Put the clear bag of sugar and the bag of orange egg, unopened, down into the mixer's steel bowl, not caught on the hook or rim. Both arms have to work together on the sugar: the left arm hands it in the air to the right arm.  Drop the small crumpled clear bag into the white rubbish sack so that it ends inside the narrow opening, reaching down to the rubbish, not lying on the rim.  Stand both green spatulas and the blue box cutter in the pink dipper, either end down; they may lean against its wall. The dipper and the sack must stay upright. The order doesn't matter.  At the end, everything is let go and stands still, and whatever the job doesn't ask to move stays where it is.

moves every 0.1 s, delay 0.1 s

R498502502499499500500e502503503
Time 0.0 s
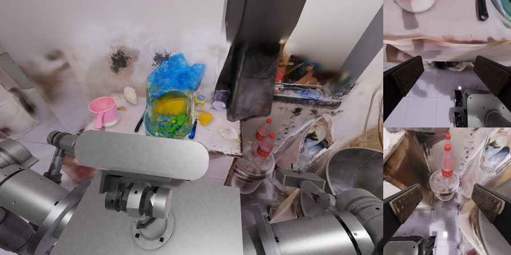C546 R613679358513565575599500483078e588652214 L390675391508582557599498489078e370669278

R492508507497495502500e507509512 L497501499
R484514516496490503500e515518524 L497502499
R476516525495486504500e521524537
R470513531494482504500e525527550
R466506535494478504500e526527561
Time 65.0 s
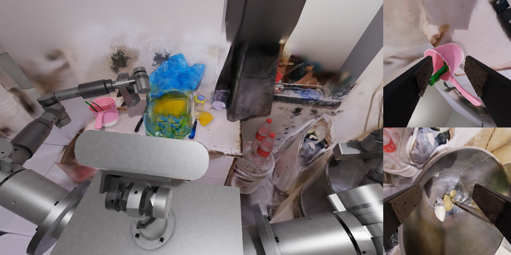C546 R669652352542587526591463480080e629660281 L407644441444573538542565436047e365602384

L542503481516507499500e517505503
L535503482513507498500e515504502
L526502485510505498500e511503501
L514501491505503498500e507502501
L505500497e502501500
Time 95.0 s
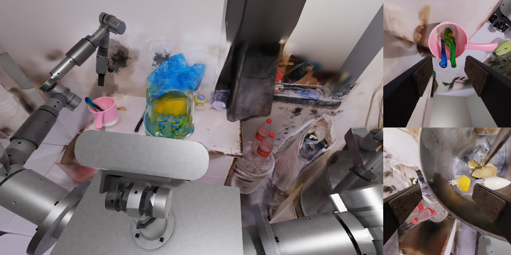C546 R668652352542587526493532405079e615664293 L382622453465593486528496404048e373587388

done
